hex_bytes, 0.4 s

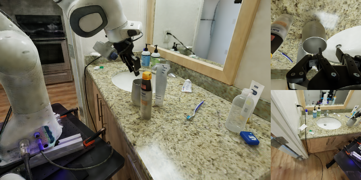R -1 224 643, 32 90 29, -54 -8 84, 43. Camera 374, 1 44 90, 100 -2 0

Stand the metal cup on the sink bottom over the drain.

7FF7E190C80080080080A
